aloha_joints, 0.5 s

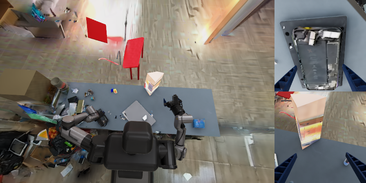R joints -3 -28 -24 -127 133 -72 76, 445 -316 288, 80 21 -56, 26 -97 1, 101. L joints -50 79 -90 -101 -116 -40 2, 277 398 37, 5 5 -100, -64 77 0, 92. Camera 42 -33 1395, 38 2 -92, 5 -100 0
[-0.869, 1.381, -1.569, -1.757, -2.019, -0.705, 0.040, 0.91, -0.054, -0.486, -0.419, -2.215, 2.318, -1.249, 1.330, 1.00]

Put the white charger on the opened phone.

[-0.901, 1.431, -1.549, -1.848, -2.004, -0.756, -0.016, 0.93, -0.054, -0.486, -0.419, -2.215, 2.318, -1.249, 1.330, 1.00]
